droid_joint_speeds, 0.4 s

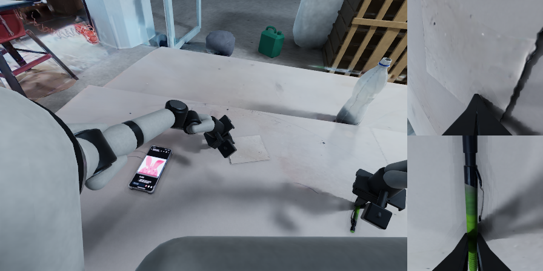R joints -65 79 -94 -96 -42 -28 -34, 317 -371 12, 0 0 -100, 60 80 0, 8. L joints -40 19 -50 -67 -54 -40 -29, 549 -40 12, 15 -64 -75, -25 71 -65, 0. Torso joints 559. Base. Camera 66 61 542, 69 0 -72, 0 -100 0

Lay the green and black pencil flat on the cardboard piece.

[-0.18, 0.13, 0.00, -0.11, 0.05, -0.10, -0.12, 1.00, 0.00, 0.00, 0.00, 0.00, 0.00, 0.00, 0.00, 1.00, 0.000, 0.000, 0.000, 0.000]
